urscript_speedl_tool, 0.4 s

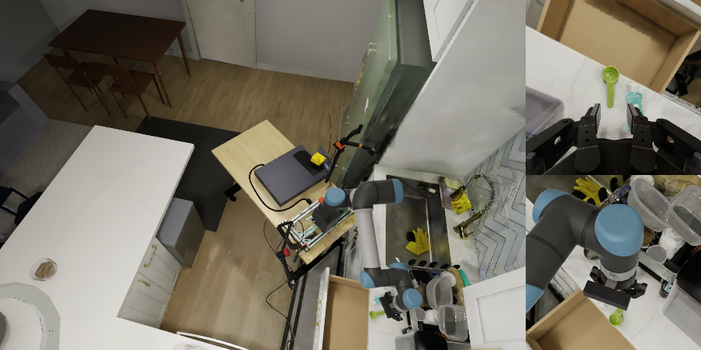R 639 1560 204, 0 100 0, -23 0 97, 34. Camera 1732, 0 84 55, 100 0 0

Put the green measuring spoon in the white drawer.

speedl(in_tool([-0.009, -0.012, 0.283, 0.01, 0.00, 0.02]), a=5)
rq_move(153)
